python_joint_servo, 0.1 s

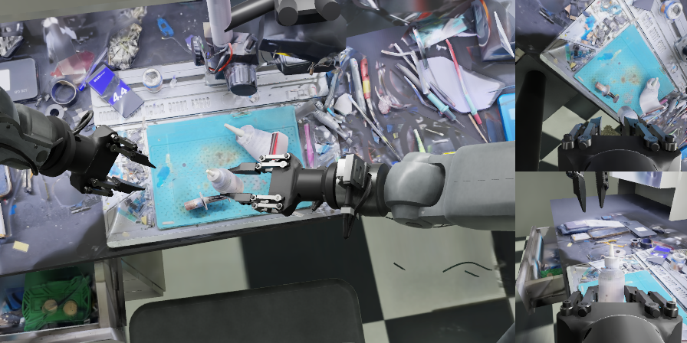R joints 51 42 -131 117 76 27 -6, 386 -13 103, 24 85 -46, 96 -28 -2, 37. L joints -63 -36 103 -108 143 10 -55, 389 105 196, -8 -51 -86, 77 -58 28, 35. Camera 115 -22 1209, 25 -3 -97, -13 -99 0
right.servo_j([0.893, 0.733, -2.292, 2.034, 1.322, 0.469, -0.100])
right.gripper.move(0.037)
left.servo_j([-1.093, -0.626, 1.801, -1.888, 2.499, 0.174, -0.966])
left.gripper.move(0.035)

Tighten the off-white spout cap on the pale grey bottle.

right.servo_j([0.850, 0.681, -2.301, 2.074, 1.264, 0.513, 0.014])
right.gripper.move(0.000)
left.servo_j([-1.098, -0.567, 1.800, -1.884, 2.525, 0.204, -1.004])
left.gripper.move(0.036)
